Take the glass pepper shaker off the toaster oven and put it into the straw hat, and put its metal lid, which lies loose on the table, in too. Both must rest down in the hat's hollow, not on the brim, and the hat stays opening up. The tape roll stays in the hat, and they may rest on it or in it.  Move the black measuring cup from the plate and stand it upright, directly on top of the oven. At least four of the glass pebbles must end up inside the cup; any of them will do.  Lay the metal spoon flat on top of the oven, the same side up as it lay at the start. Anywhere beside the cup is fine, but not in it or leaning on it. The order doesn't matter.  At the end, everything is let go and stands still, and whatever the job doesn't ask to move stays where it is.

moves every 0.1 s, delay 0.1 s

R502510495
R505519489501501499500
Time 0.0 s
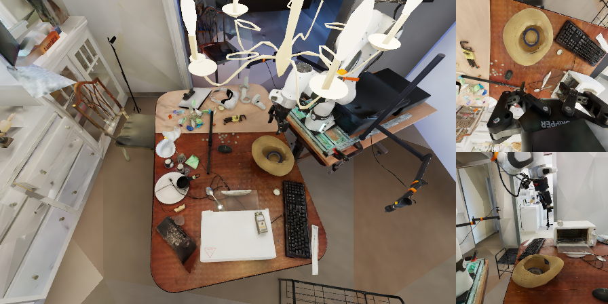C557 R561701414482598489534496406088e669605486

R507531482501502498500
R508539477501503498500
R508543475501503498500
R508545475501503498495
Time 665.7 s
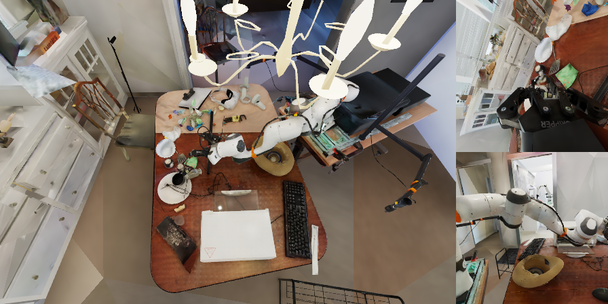C557 R444753406415550515552575541044e602692429

R494503477504498502490
R496502478502498502490
R499502479
R500500481
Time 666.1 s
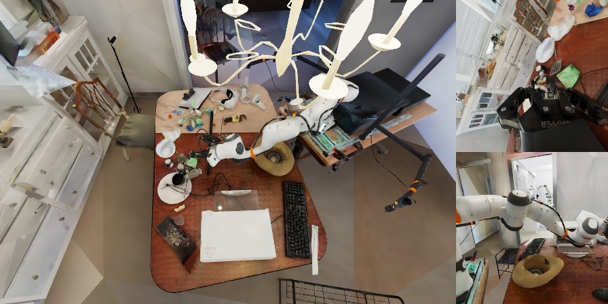C557 R442754405414549516551574543044e601695432

R500499481
R500498481
R501498483
R501499487
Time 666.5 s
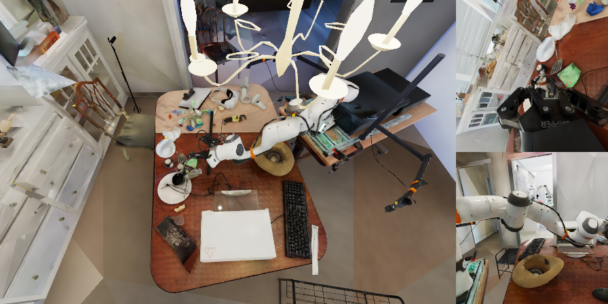C557 R442755403414548516550574544044e600696432

R500499492
R500499497
hold
hold
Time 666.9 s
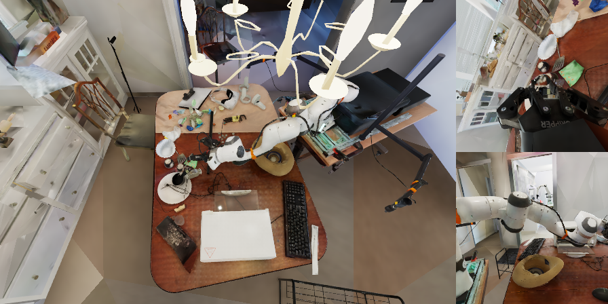C557 R442754400414548515549575544044e600697433

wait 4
R500503499
R499505499
R498508499
R498510499
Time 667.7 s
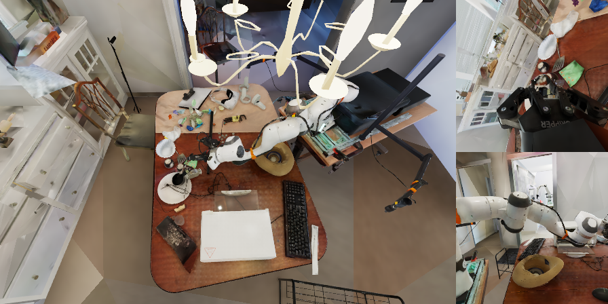C557 R442755400414548516549575544044e600697433

R497511499
R497511499
R497510499
R497510499e491505513
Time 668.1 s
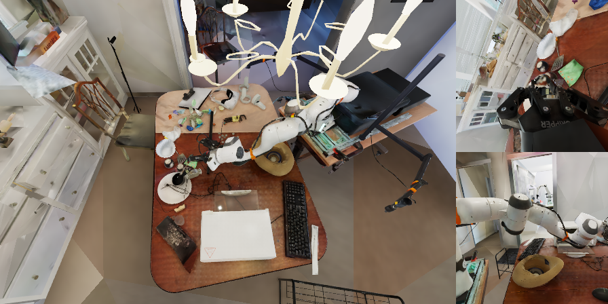C557 R441758400414548516550575544044e599699435

R498509499e492503512
R498508499
R499506499
R501505499
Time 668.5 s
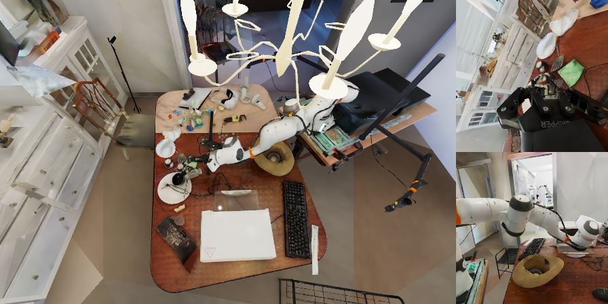C557 R441760401413547516548575545044e597700437

R503505499
R505506500
R506505501
R507504502
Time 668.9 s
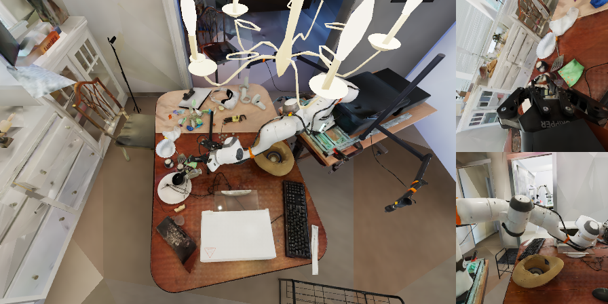C557 R441760401413547516549575545044e597700438

R508503502e506485488
R509501503e507482487
R509498503
R510497504
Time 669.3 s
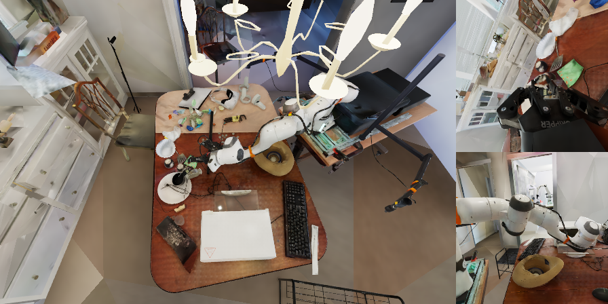C557 R441761401413546516548575546044e597699437

R510498502
R510500500
R509501500
R508501500
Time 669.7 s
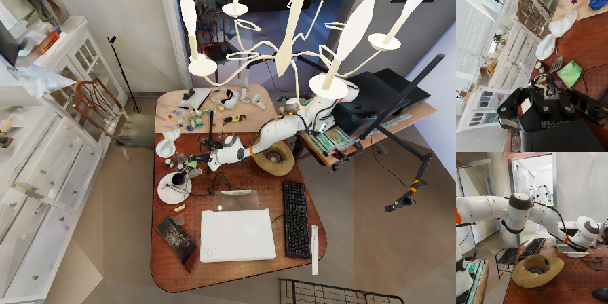C557 R442760402413546516548575545044e598697436

R507501500
R507501500
R506501502
R504501504
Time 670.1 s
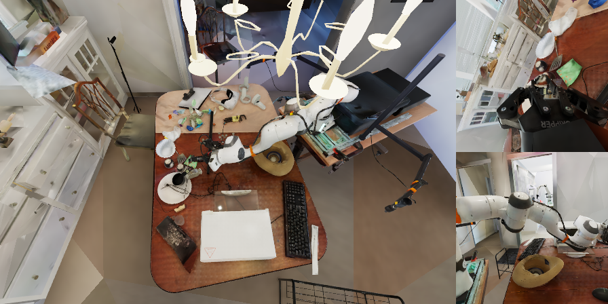C557 R443760401413547515548576544044e599696434

R502502505
R500502505
R499502504
R499502502
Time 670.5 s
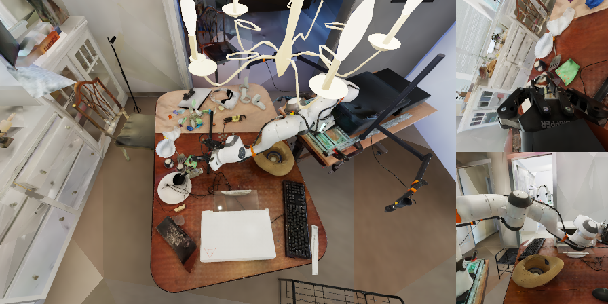C557 R444760402414548516549575543044e600695433

hold
hold
hold
R498499499
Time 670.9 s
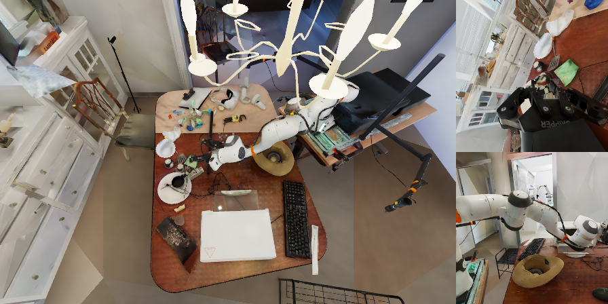C557 R444761402414548516550575544044e600695433

R498499499
R498499499
R498499499
R498499499
R498499499
R501492500
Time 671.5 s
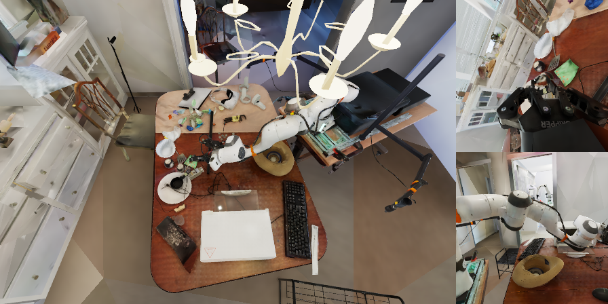C557 R444761402414548516550575544044e600694433

R503486502
R509477503
R514471505
R523467506
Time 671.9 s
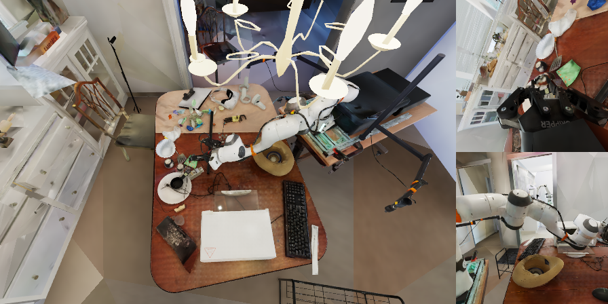C557 R444757402413547514548575544044e600692432

R531465506
R539466502499503498490
R544467499498504498490
R547472491492505496490
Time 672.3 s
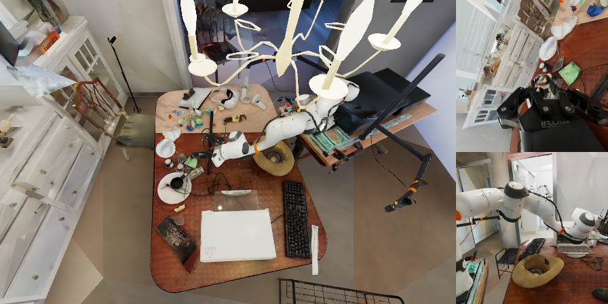C557 R449747400413547514548576544044e606683426

R547477486487507494490
R546481482482509493490
R545485479479510492490
R545488477478511491490
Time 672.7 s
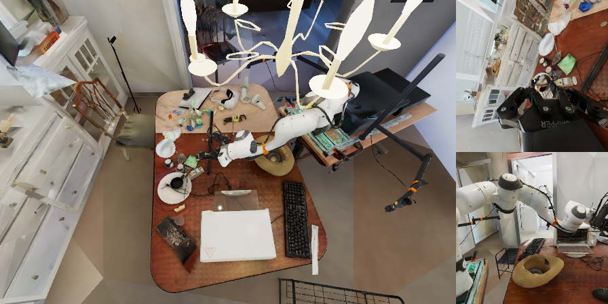C557 R459739392415551512551579534044e614672420

R545489476478512490490
R536493486484510492490
R535493486484510492490
R536493485482510492490e517466503
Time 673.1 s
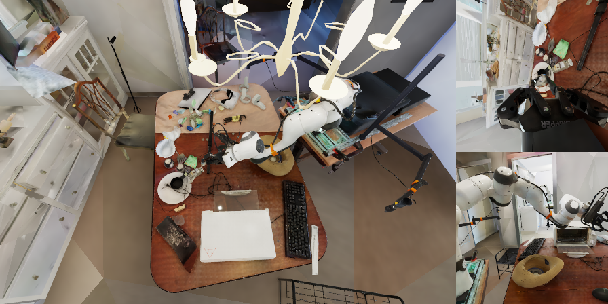C557 R468735383418557508558580516044e620663419

R529496491485509493490e513471504
R533495487484509493490
R536493484483510492490
R530496490487508493490
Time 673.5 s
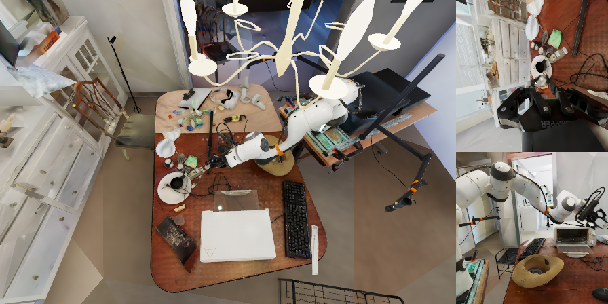C557 R474732376421561503561579501044e623658419

R534495486485509492490
R537495483483510492490
R531498490486509493490
R534498486485509492490
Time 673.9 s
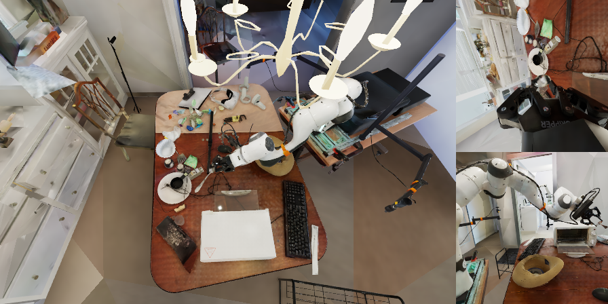C557 R481729369424565499564575487044e626653419

R537499484483510491490
R530500490486508492490
R534500487486508492490
R537500485485508491490
